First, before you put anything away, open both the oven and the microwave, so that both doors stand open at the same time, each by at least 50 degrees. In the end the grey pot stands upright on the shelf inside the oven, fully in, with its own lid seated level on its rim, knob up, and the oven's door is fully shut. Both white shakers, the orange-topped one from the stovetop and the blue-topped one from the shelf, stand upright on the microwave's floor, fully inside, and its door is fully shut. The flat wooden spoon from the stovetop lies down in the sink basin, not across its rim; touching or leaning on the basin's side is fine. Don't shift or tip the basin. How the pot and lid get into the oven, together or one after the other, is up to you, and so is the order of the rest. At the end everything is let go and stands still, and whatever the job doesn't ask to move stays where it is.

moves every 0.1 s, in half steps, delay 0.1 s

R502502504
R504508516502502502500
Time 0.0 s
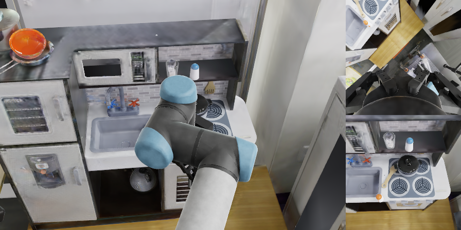C545 R506703396501600499578499438085

R509518536504506502500
R515530556506508504500
R521544572506512504500
R525554586508514508500
R529566596510516508500
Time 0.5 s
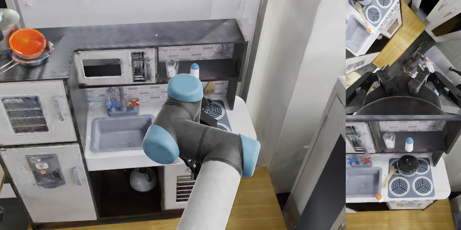C545 R509708407499600504575503434085

R533576606512518510500
R538588609512518510500
R540598611514520512500
R544606611514522512500
R544612607516522512500
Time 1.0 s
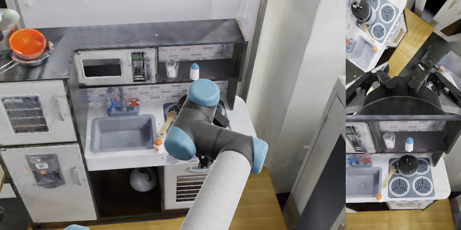C545 R517725431493599516564516425085

R543618601516522514500
R543624593516522514500
R541628585516524516500
R539630573516524516500
R535630562516522516500
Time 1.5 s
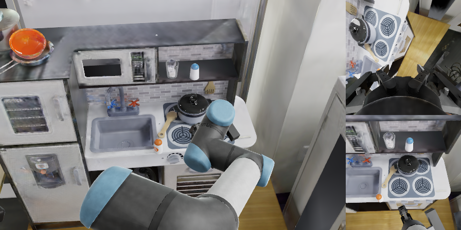C545 R527751454488594531548533419085

R531626550516520516500
R527624540516520516500
R522618526516520516500
R516610516514518516500
R510602508514516516500
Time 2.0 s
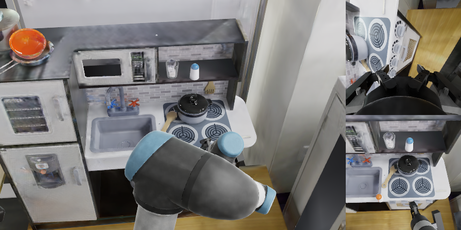C545 R534777465484587547530550419085

R506594502512514514500
R504586494512514514500
R500576488510512512500
R496564484510510512500
R494554484508508510500
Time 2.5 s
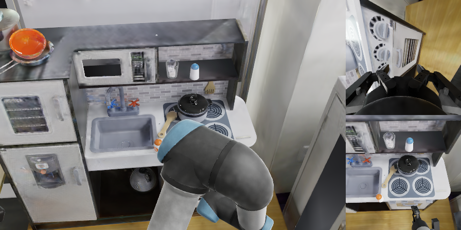C545 R535795466481579558516561422085

R494546484506508510500
R494538486504508508500
R494528486504506506500
R496518490
R496510492
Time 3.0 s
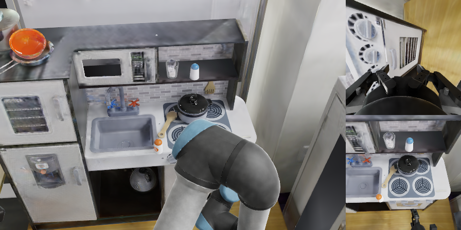C545 R534803464480575563509566425085

R498506494
R498506494
R498506496
R498506496
R498504496
hold
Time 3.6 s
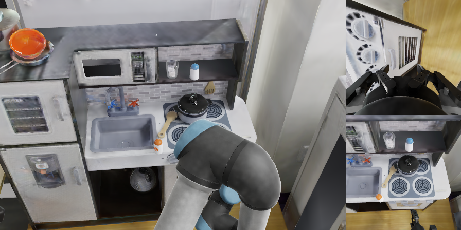C545 R534804463480575563508566425085

hold
hold
hold
R498506512508502498475
R496510522516506496475
R494514530522510494476
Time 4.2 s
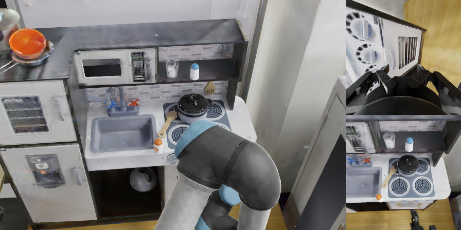C545 R534805464481573565508568427077

R494510524516508496491
R494512526516508496500
R494512528518508496500
R492514532522508494500
R494510524518506494500
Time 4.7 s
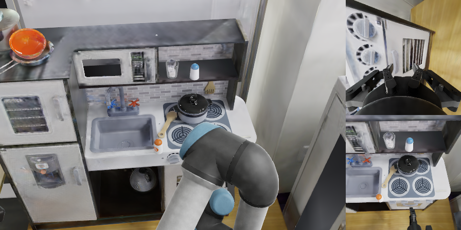C545 R533808470488563577506577437060

R494510526510504496500
R496510528
R494510534
R496508526
R496510516
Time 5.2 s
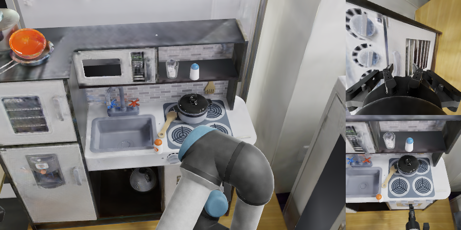C545 R532810476492559580506581442060

R498514508
R498518506
R498518504
R502510492494492498500
R506504478490486494500
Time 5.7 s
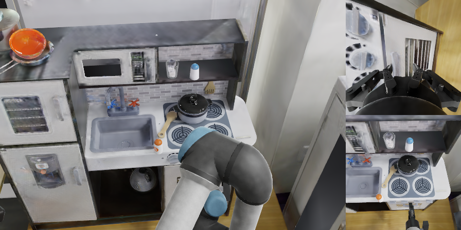C545 R532813477491559580506581441060

R508500480490486494500
R508498480492488494500
R510498478490486494500
R510496480490488494500
R512494480490486494500
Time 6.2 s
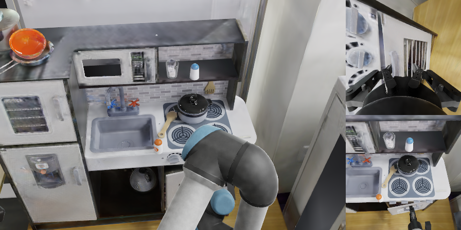C545 R534814472486565574517575437060

R514494478490486492500
R520492472490482490500
R518494476490482490500
R520492478490482490500
R520492478490482488500
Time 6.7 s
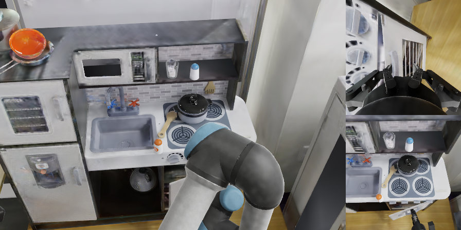C545 R537813467481572566529569433060

R524492478492482488500
R524492478492482488500
R526492480494482488500
R528490480496480488500
R530492480498480488500
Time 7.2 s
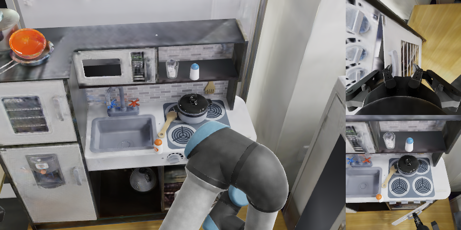C545 R542813462478578558544561434060

R528492482498482488500
R526492484500482490500
R528492486502480492500
R532494486506478494500
R528494490506482496500
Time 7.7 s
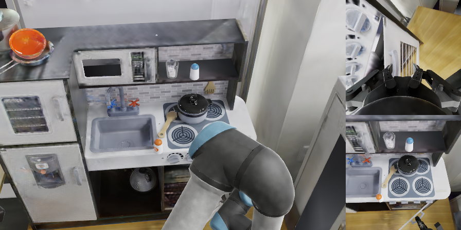C545 R548813457475580554558557442060

R530494492506482496500
R530494494506482496500
R536494493506478494500
R530492494506482496500
R532492496506482496500
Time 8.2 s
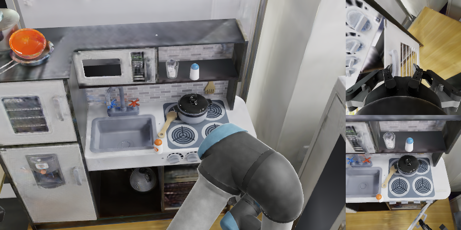C545 R554813455469579553567558454060

R534492498508482496500
R538492497508478494500
R532492498506482496500
R532492500506482496500
R534494502506482496500
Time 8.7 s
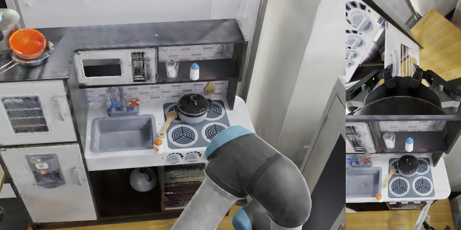C545 R560813453463577551575558467060

R538492501508478496500
R532494502508482498500
R532494504508482498500
R534496506506482498500
R536496505506478498500
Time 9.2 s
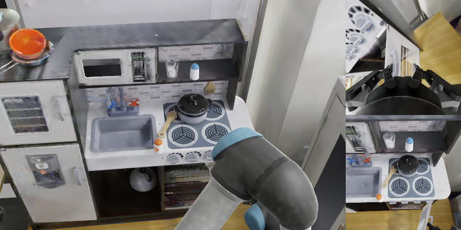C545 R567812453457575549579558481060

R532498504506482498500
R530498506508482498500
R532500508508482498500
R534498510508478500500
R530500508506482500500
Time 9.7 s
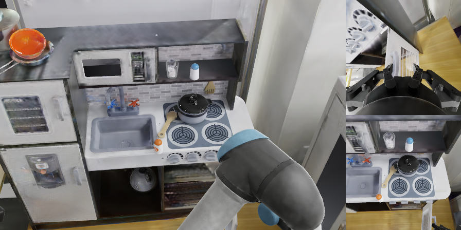C545 R574812454450573546582557497060

R524466506504490500500
R520436504
R506392506508494498491
R494374508518488494491
R470364514524484494491
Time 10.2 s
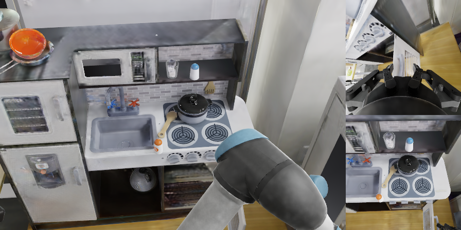C545 R577800455447571545582557506056

R456368517526486494500
R436378523524486494500
R426384525526484494500
R412392531524484494500
R408396533526484494500
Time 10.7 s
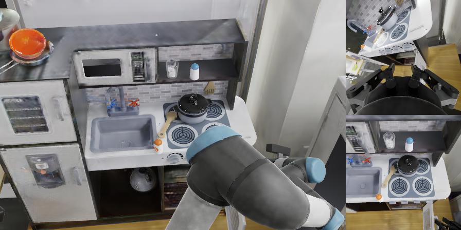C545 R565773460444565552582551526051

R400404535524486494500
R401408537526484494500
R397412539524484494500
R395412541526484494500
R393416544524484494500
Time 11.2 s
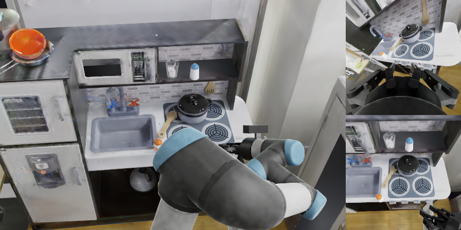C545 R544753468440557557580541544051

R393418544526484494500
R393420546524484494500
R395418547526486494500
R395418551526486494500
R397416551526484494500
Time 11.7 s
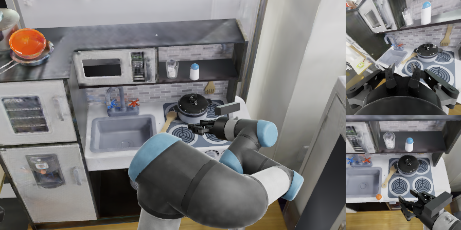C545 R520736478436548559576528559051

R397416555526484494500
R399416557524484494500
R403416559524486496500
R407414561524484496500
R413412563524484496500
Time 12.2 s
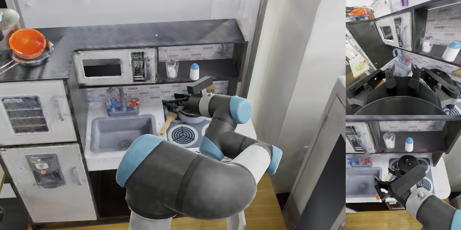C545 R498718491431540560569512572051

R417410567526484494500
R447442543516490496500
R476474520508496498500
R496498500
R498496500
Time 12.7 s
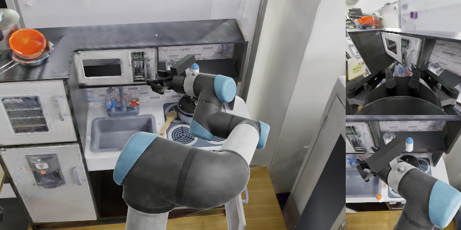C545 R486705501427534559563500578051

R498498500
R498496500
R498496500
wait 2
R492496508
R484496518
R478496526
R478498526
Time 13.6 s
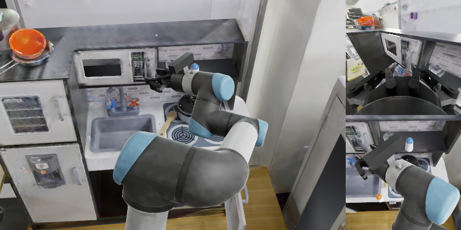C545 R484704503427534559563500578051

R482500524
R478502512
R472504502500498500500
R476504496
R486504486498502500500
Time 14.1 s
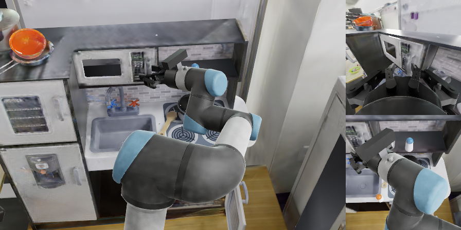C545 R479704506427534559563500578051

R494504476498508500500
R494502468498512500500
R494500466500512500500
R494500466500512500500
R492500466500512500500
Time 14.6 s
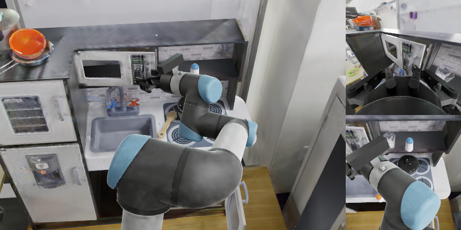C545 R478704500431535563568500574051

R494500478500508500500
R492500478500508500500
R492500474500510500500
R490500466500512500500
R490500466500512500500
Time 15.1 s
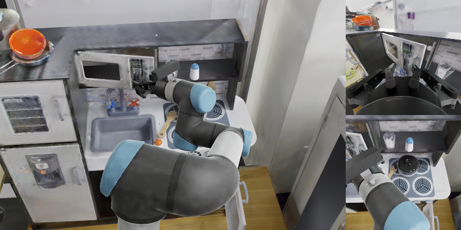C545 R476704495436535569573500568051

R488500468500512500500
R488500466500512502500
R492498476500508500500
R492500476500508500500
R488500476500510500500
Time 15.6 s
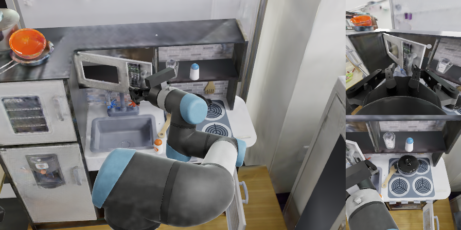C545 R474704488442534574579500562051

R484500468500512500500
R484498468500512500500
R484500468500512500500
R484500468500512500500
R488500476500508500500
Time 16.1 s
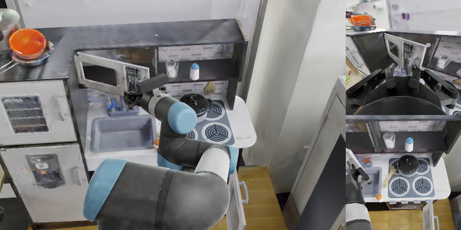C545 R471704482449534579584500554051

R488500478500508500500
R486500476500510500500
R480500470500512500500
R480500470500512500500
R480502472500512500500
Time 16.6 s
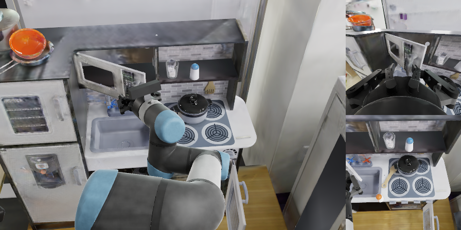C545 R468704477456534583588500547051

R480500472500512500500
R486500478500508500500
R486500480500508502500
R482500478500510500500
R476500474500512500500
